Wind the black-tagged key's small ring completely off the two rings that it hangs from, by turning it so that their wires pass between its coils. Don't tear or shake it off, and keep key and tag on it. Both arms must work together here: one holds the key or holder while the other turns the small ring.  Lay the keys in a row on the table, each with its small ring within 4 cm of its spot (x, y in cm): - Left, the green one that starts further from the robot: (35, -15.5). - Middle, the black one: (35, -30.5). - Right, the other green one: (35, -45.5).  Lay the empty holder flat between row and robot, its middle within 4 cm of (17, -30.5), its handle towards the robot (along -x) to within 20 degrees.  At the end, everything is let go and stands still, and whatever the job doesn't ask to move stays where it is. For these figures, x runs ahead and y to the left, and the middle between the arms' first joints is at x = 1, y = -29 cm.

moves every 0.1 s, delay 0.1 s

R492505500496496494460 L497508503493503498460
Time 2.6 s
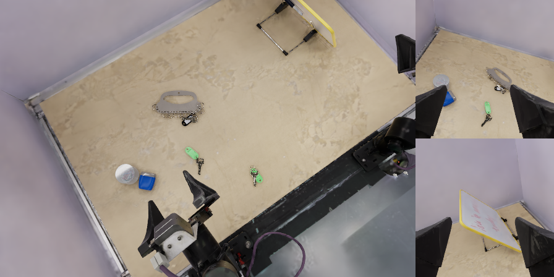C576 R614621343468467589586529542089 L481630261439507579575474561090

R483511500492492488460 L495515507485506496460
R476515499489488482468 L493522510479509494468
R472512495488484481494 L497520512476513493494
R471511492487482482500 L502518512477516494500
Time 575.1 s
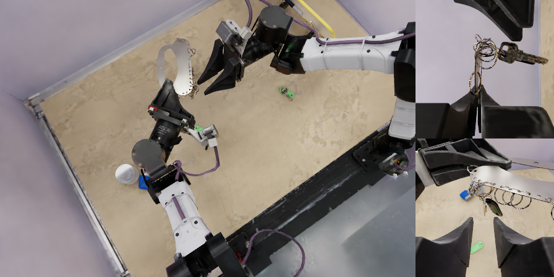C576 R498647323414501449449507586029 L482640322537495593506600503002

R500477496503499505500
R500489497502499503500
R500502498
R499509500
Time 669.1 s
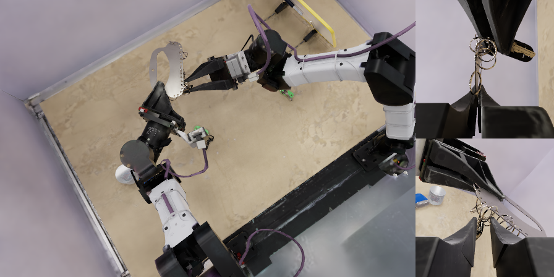C576 R488645321415483451465449578018 L476642322539496592507600501002

R501503498495495494490 L497499503
R501503498495495494490 L497499503
R501504497495495493490 L497500503
R501506497496495493490 L497502503
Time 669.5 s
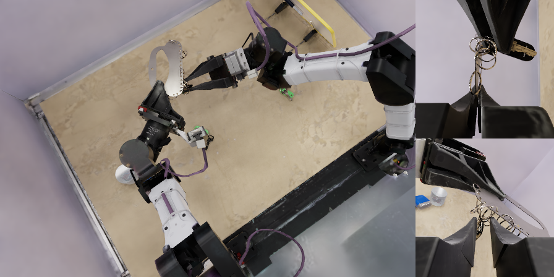C576 R488644321415483451464452579018 L476641322539496592506600502002

R501506497496495492490 L497502503
R501506497495495492490 L497502503
R501507496495494492490 L497503503
R502508496495494492490 L497503503
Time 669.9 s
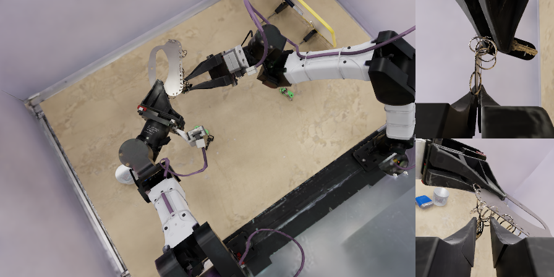C576 R488643321415485450461454580018 L476641323539496592506600502002

R502508495495494492490 L497503503
R502507495496494493490 L498502502
R502507495497495494490 L498502502
R502506495497495495490 L498502502
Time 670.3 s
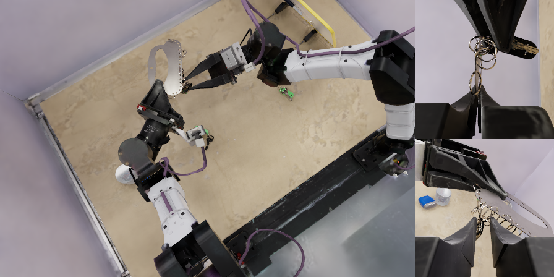C576 R487644321414486450460457581018 L476641323539496592506600502002

R502506495497495496490 L498502502
R502506495497495496490 L498502502
R502506495498495496490 L498501502
R502506495498495496490 L498501502
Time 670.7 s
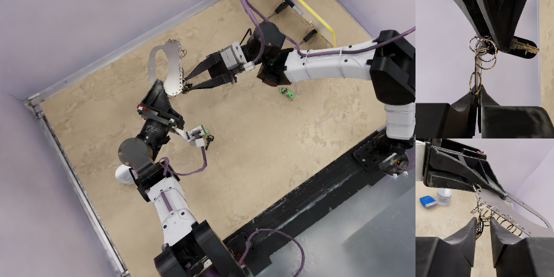C576 R487644321414487450459458581018 L476641323539496592506600502002

R502506495498495496490 L498501502
R502506495498495496490 L498502502
R502507495498495496490 L498502502
R502506495498495496490 L498502502
R502506495498495496490 L498502502
R502506495498495496490 L498502501
R502506495497495496490 L498502501
R502506495497495496490 L499501500
R502506495497495495490
R502506495496495495490 L499502499
R502506495496495495490 L499501498
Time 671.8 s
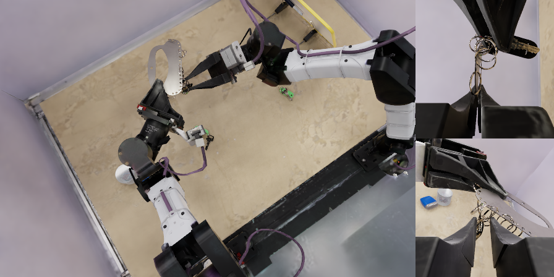C576 R487644321414487450459459581018 L475641323539496592506600502002

R502506495496495495490 L500501497
R502506495496495495490 L500501497
R502506495496495495490 L500501496
R502506495496495495490 L500501495
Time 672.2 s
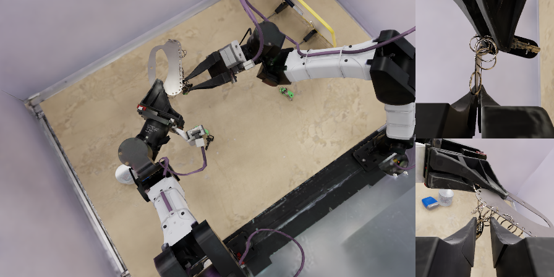C576 R488644321414487450458461582018 L475641323539496592506600502002

R502506495496495495490 L500501495
R502506495496495495490 L501501494
R502506495496495495490 L501501493
R502506495495495495490 L501501493
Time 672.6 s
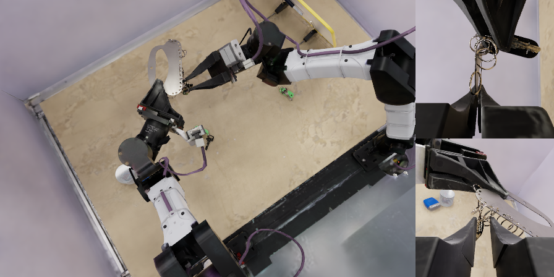C576 R488644321414487450458462582018 L475641323539496592506600502002

R502506495495495495490 L501501492
R502506495496495495490 L502501491
R502506496496495495490 L502501491
R501506496497495495490 L502501491
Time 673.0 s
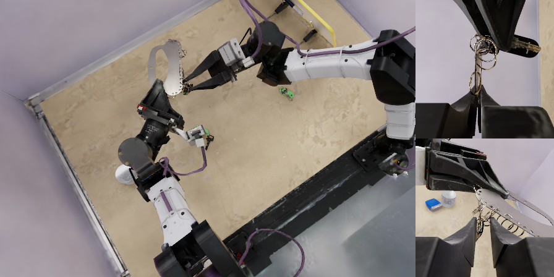C576 R488644321414487450457465583018 L475641323539496592506600502002

R501507496497495495490 L502501491
R501507496497495495490 L502502491
R502508496497495496490 L502503492
R501507498497496496490 L502502493
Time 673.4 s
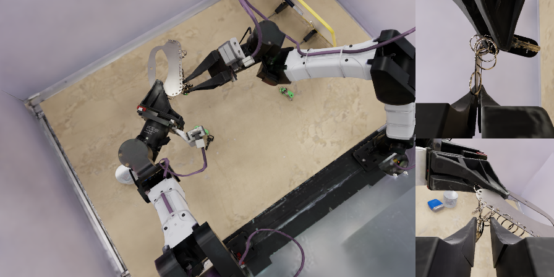C576 R488644320415487448455466582018 L476641322539496592506600502002

R500506500497498497490 L501501496
R499506502498499497490 L500500497
R498506503
R498506503
